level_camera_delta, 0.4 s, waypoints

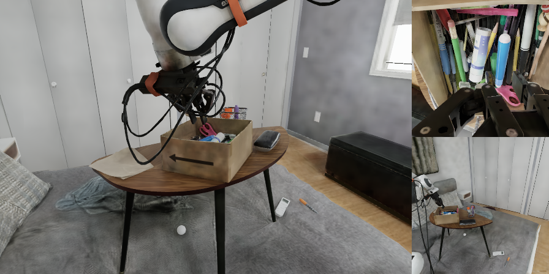R -25 165 666, 23 90 36, -90 5 44, 29. Camera 304, -1 31 95, 100 3 0

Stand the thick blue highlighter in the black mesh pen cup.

R501570522500499501501
